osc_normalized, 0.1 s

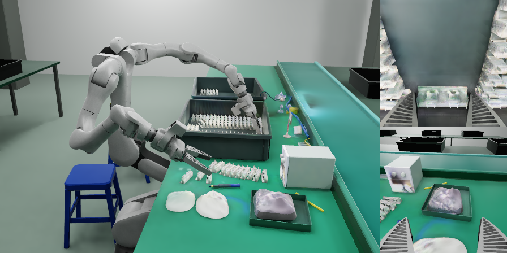R 472 -491 194, 86 7 -50, 9 -100 1, 119. L 734 309 45, 47 -3 -88, 6 100 0, 90. Camera 534 -1766 818, -10 93 -34, 99 10 0

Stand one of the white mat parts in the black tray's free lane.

[0.000, 0.000, 0.000, 0.000, 0.000, 0.000, -0.98, 0.000, 0.000, 0.000, 0.000, 0.000, 0.000, -0.45]
